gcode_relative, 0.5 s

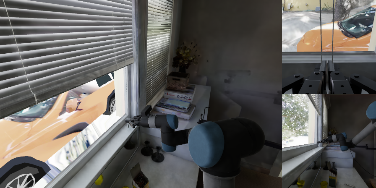R 680 -199 354, 96 11 -26, 11 -99 -1, 3. Camera 193 433 881, 48 -78 -40, -85 -53 0

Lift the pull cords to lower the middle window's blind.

G91 G1 X-9.2 Y28.0 Z0.5 A1.9 B0.7 C0.0 S0.4
